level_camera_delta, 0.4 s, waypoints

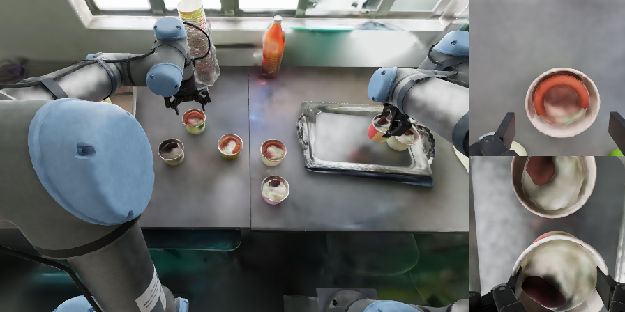R 497 643 473, 0 100 0, -10 0 -99, 69. L -161 654 553, 0 100 0, 99 0 16, 88. Camera 748, -1 87 49, 100 1 0

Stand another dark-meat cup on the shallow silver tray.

R506509502500500500501 L506504501
